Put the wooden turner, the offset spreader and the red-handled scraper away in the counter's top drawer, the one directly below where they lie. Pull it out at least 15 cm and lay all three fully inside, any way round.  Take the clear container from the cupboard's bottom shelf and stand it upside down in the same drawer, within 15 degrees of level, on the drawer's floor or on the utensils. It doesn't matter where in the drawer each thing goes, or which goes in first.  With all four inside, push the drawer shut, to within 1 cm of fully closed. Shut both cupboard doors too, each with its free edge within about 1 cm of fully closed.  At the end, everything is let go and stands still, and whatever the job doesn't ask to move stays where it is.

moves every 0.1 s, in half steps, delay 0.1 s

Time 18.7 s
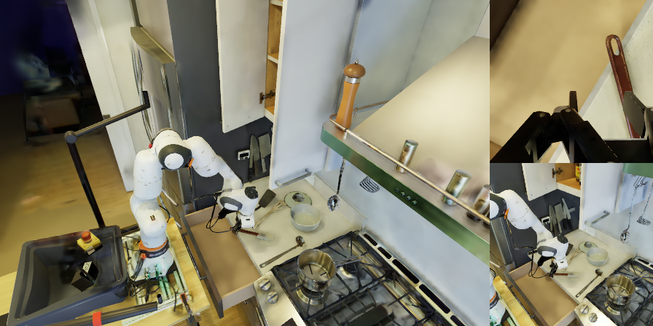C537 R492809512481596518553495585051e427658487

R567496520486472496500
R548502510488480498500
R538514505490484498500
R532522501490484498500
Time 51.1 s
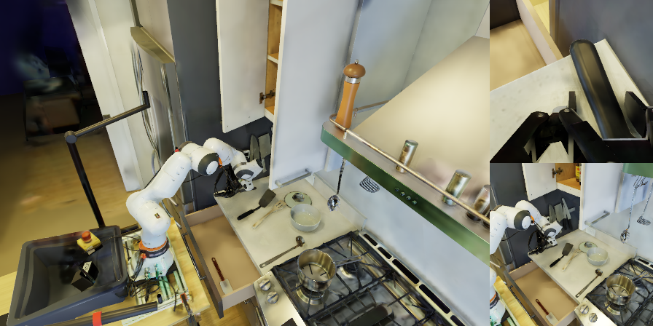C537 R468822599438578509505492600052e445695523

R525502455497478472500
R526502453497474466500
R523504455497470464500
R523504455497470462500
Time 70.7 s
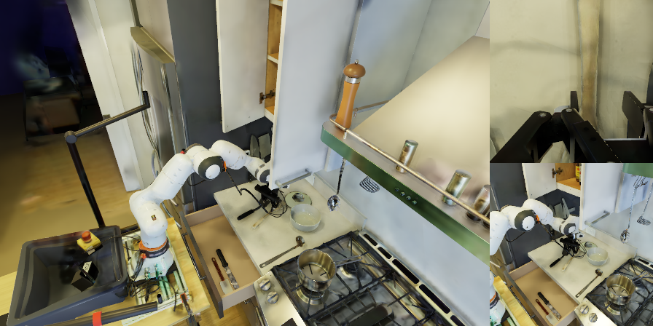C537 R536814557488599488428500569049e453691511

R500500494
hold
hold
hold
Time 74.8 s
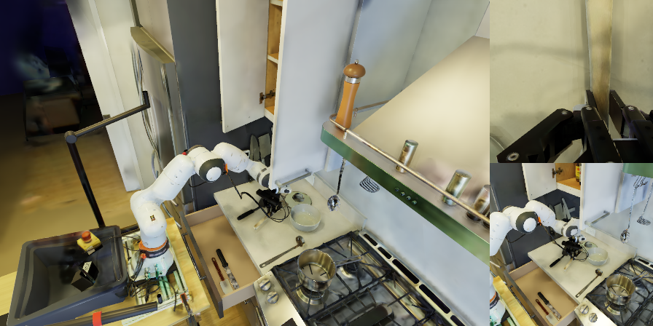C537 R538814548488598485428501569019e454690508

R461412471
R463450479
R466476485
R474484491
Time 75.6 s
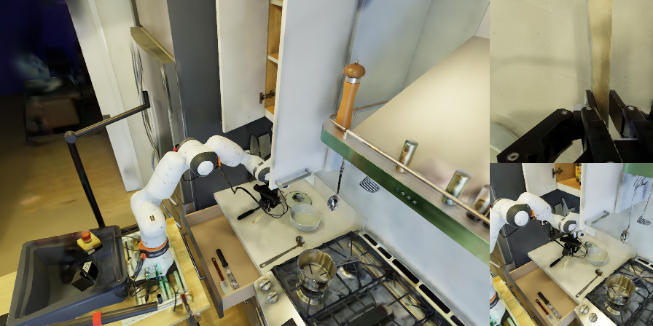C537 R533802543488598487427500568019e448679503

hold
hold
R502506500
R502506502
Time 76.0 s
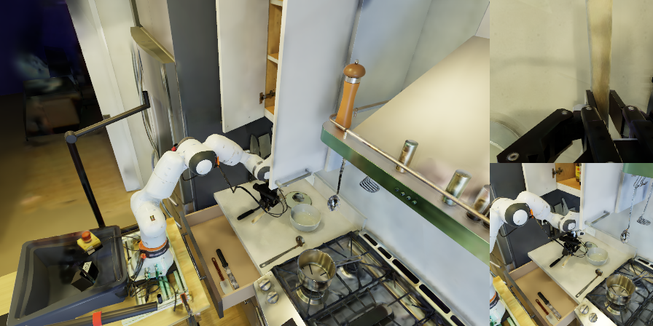C537 R533800543489598487426501568019e447678502

R502504504
R502504506
R502504504
R504504504
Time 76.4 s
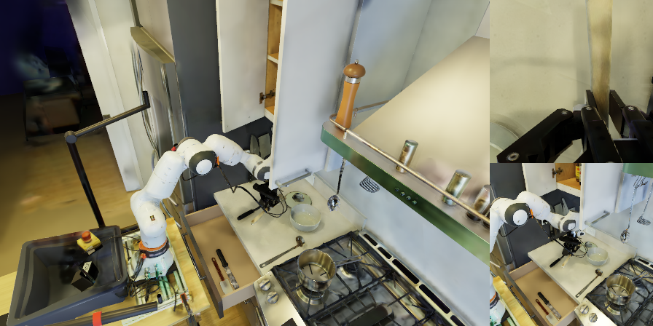C537 R533800543488598487427500568019e447678503

R504504502
R504504502
R506504502
R506502502
R506500502
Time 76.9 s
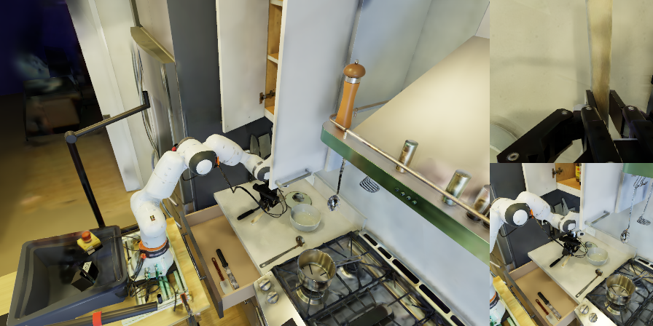C537 R533801543488598487427500568019e447678503

R506500502
R504500502
hold
hold
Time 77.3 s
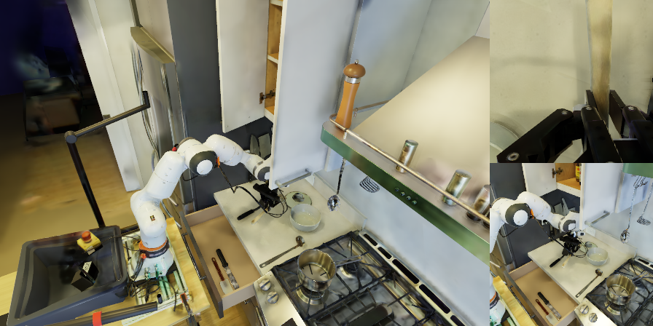C537 R533801543488598487427500568019e448678503

hold
hold
R480498485500516502490
R463498469500532504490
R445498454500548506490
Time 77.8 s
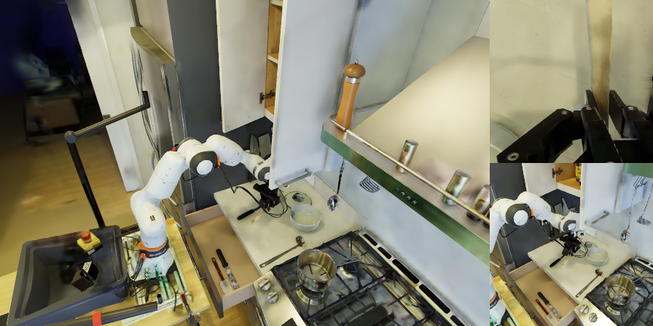C537 R533801543487598488428499570019e448678503

R432494444500554506490
R422488439500558506490
R418482439500560504490
R418480439500560504490
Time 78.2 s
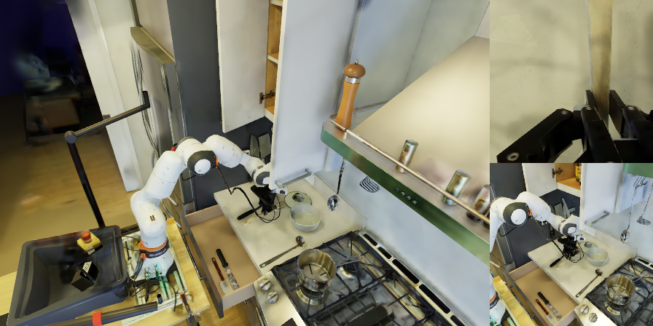C537 R527803537480598491447497585019e446676501

R418482439500560502490
R420484439502560502490
R420486439502560500490
R420486439500560500490
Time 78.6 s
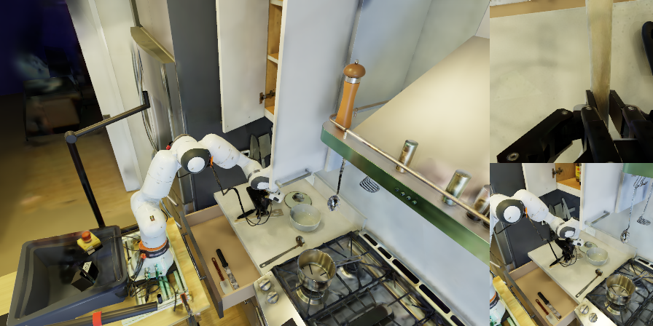C537 R518802529474597497473495596019e442670497

R418486439500560502490
R418486441500560502490
R418486441500560502490
R420486441500562500490
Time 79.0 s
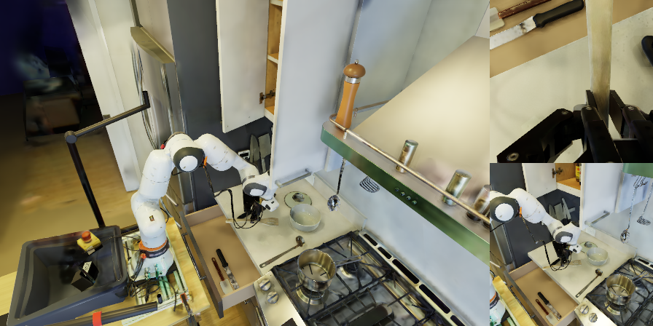C537 R509802521471596505500495600019e437665492

R420486441500562500490
R418486441500562502490
R418486441500560502490
R420486441498560502490
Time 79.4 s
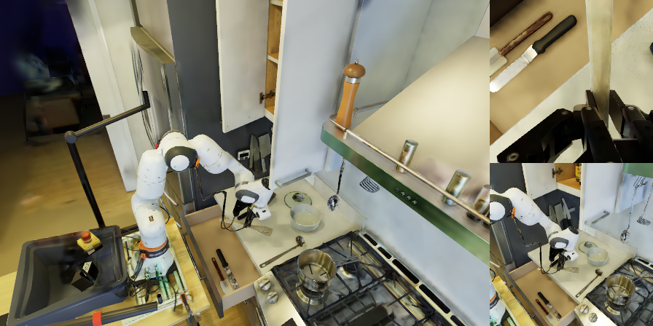C537 R500802514471595513528495596019e432660487

R420486441498560502490
R420486441498560502490
R420486443498560502490
R420486443498562502490
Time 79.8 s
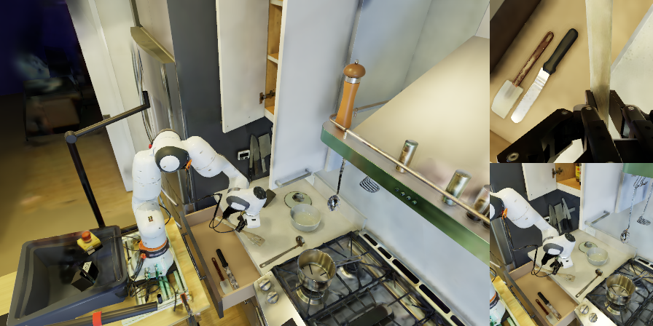C537 R492802506472594521553497585019e426656482

R420486443500562502490
R422494445500562500490
R424502446500562500490
R435530454500554496490
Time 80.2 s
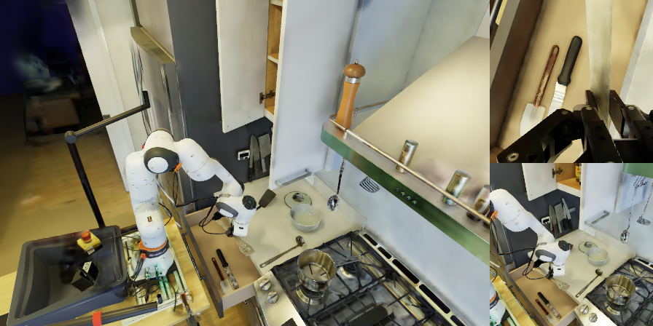C537 R483802498476593529575499566019e419653477

R449556462502548492490
R461562471500536490490
R479578479498522488490
R492590488496510488490
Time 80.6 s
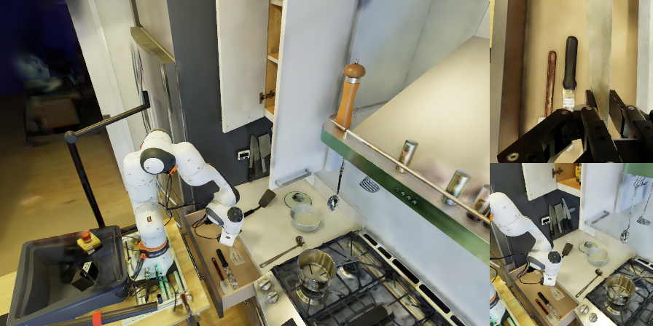C537 R478808494487592537588494547019e419653476

R502602496496502486490
R502586494494498492490
R508592494492498492490
R514594492494498490490
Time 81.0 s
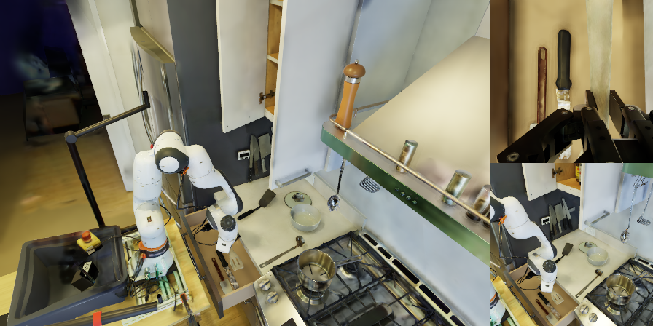C537 R478819495494592539589487543019e429658482

R518602495494500486490
R510584490494500492490
R508590486492500492490
R510592488490500492490
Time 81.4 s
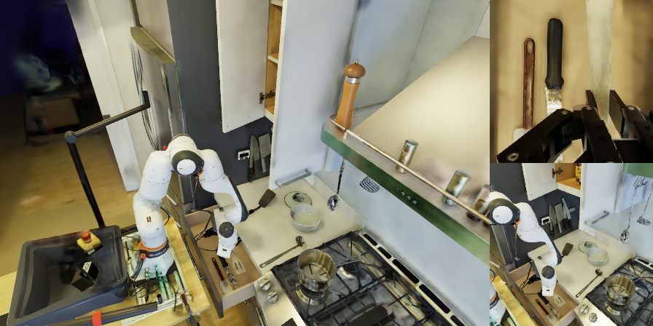C537 R481831497500592540588481543019e441666488

R514600490490502490490
R506582488490500494490
R504588488486500496490
R504592488484502497490
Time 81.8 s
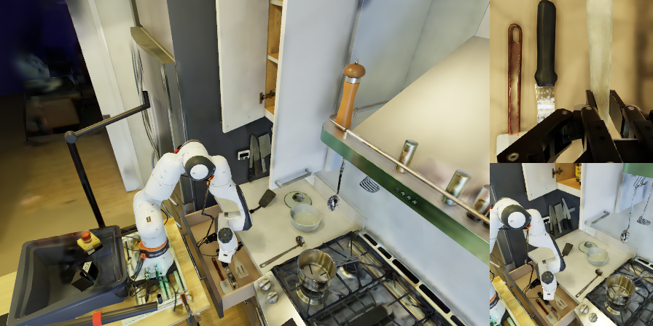C537 R484843498506592538587476543019e451676492

R504592490482502495490
R498582492482502499490
R494574492482502501490
R492564490484500501490
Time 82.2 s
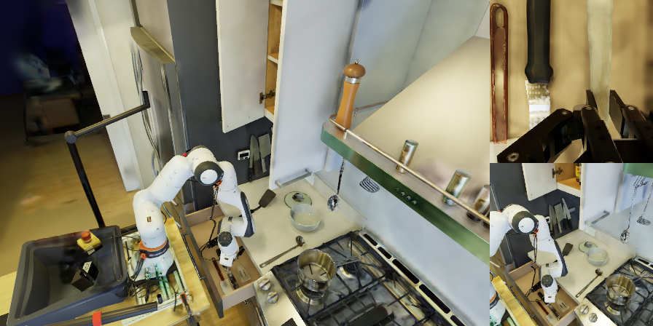C537 R487854498510593535587474542019e457685496

R492552490484500501490
R490544486486502502490
R489532482486502502490
R487524480488502502490
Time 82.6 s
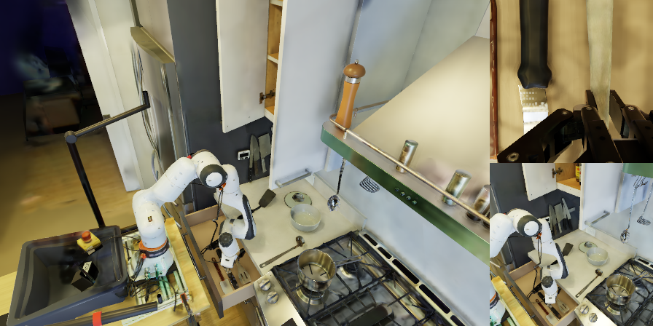C537 R488861500512594532587475543019e460693500

R487520480488500504490
R487520480490500504490
R485520481490500504490
R485520481490502504490
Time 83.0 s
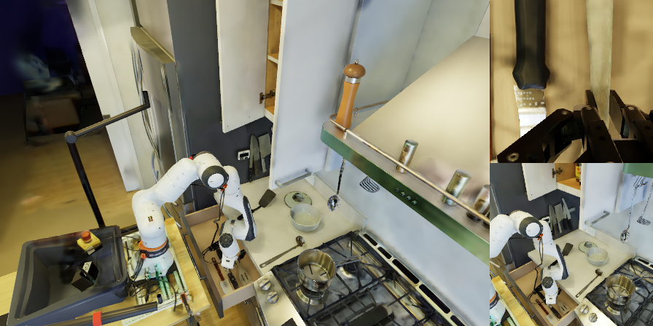C537 R489865500513594530587475543019e461696502

R483516481490502504490
R481510481490500504490
R479506481490500504490
R479502479490500504514
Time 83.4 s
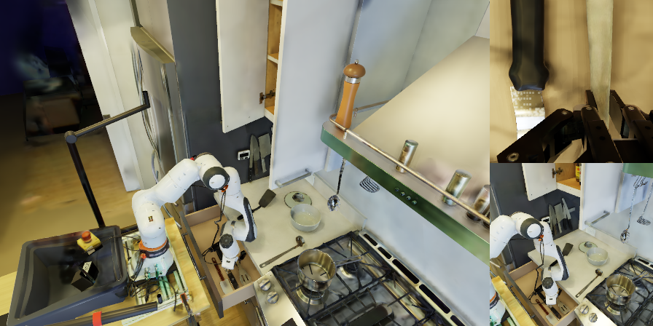C537 R490867500513595530587475543019e462698503

R479500479492502504512
R479498479492502504512
R481498483494500504505
R482498489
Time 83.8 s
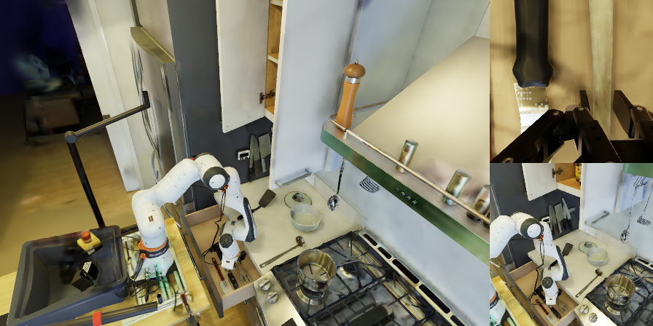C537 R489867498513595527587476543031e462699504

R486498496
R490496500
R494496502
R498496504
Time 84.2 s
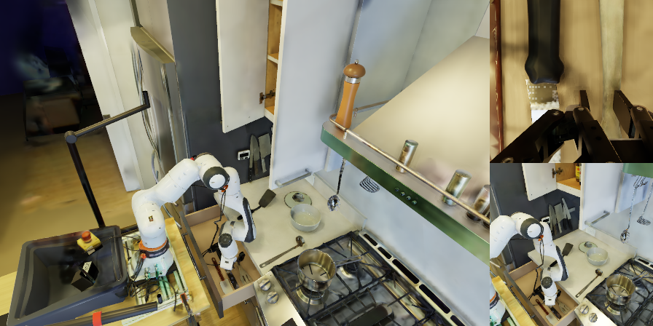C537 R487868497512596525587478544031e462699504

R502496504
R502496504
R502496504
R502496504
R502496504
R502496504
R502496502
hold
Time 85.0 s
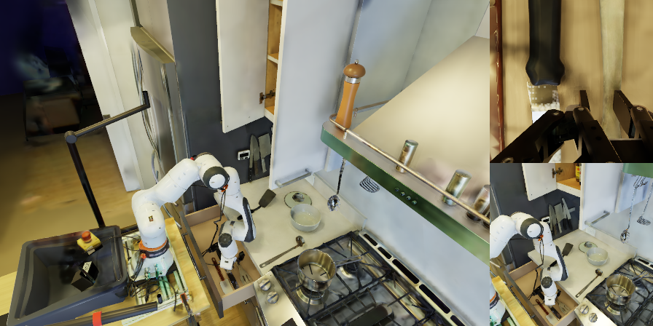C537 R487867497512596526587478544031e461698504

hold
hold
hold
hold
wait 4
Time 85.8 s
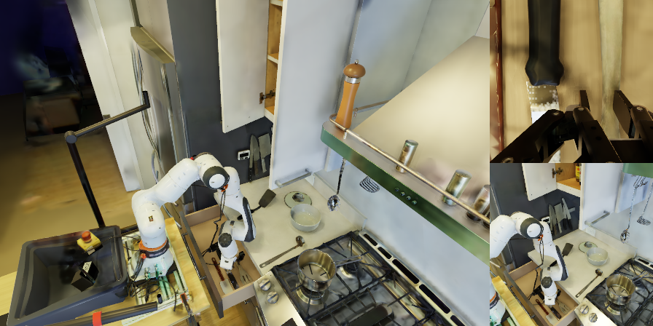C537 R487867498511596526587478544031e461697503

R490454496508498504500
R480408491516498509500
R474364489522498513500
R472334491526500515500
R468320495527502519500
